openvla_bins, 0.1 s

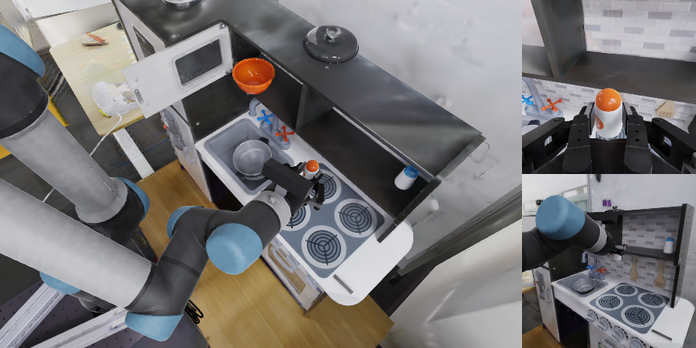R 106 -3 676, 53 -42 73, 81 50 -30, 30. Camera 1313, 0 -52 -85

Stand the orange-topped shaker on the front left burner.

123 139 145 128 127 126 1
